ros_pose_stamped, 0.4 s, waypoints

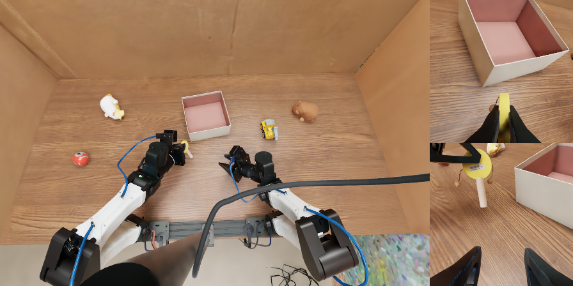R 251 -71 103, 49 78 -39, 81 -57 -13, 38. L 308 92 132, 72 -41 -56, -24 -91 35, 8. Camera 5 -16 893, 38 -3 -92, -4 -100 1
right_pose: {position: {x: 0.2509, y: -0.0713, z: 0.1035}, orientation: {x: -0.756, y: -0.351, z: -0.464, w: 0.299}}
right_gripper: {position: 0.0385}
left_pose: {position: {x: 0.3085, y: 0.0923, z: 0.1322}, orientation: {x: 0.884, y: -0.034, z: 0.415, w: 0.214}}
left_gripper: {position: 0.0080}

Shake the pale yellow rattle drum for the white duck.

right_pose: {position: {x: 0.2438, y: -0.0728, z: 0.0988}, orientation: {x: -0.755, y: -0.357, z: -0.458, w: 0.303}}
right_gripper: {position: 0.0387}
left_pose: {position: {x: 0.3297, y: 0.1682, z: 0.1312}, orientation: {x: 0.882, y: 0.037, z: 0.459, w: 0.102}}
left_gripper: {position: 0.0000}
